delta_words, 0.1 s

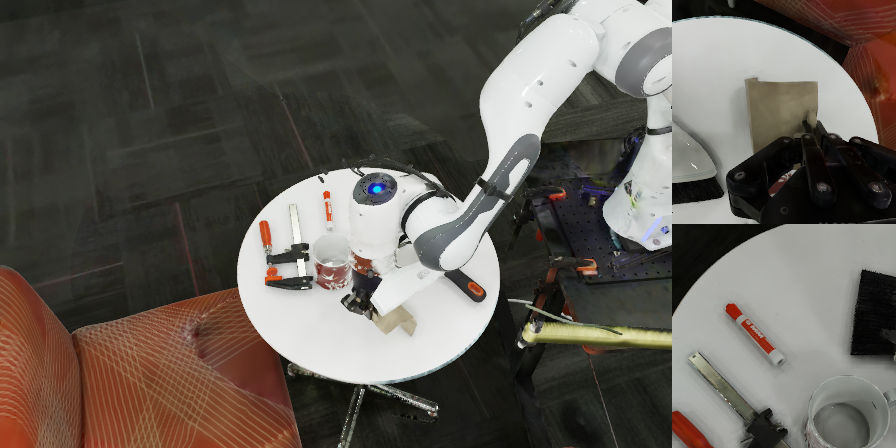R 61 1062 649, 1 100 -5, -80 -2 -61, 9. Camera 1173, -1 77 64, 100 1 0

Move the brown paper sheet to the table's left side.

R left 23 down 18 near 10 tipaway 2 cw 1 tipleft 1 close 9
